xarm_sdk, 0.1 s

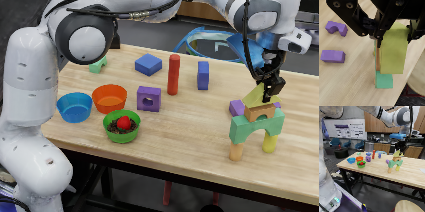R 484 -407 233, -1 0 -100, -72 -70 0, 36. Camera -498 -585 983, 69 35 -64, 45 -89 0
arm.set_servo_cartesian([484.0, -406.9, 232.8, 179.7, 0.3, -46.0])
arm.set_gripper_position(348)

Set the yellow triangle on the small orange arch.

arm.set_servo_cartesian([487.6, -406.4, 231.3, 180.0, 0.3, -45.7])
arm.set_gripper_position(4)
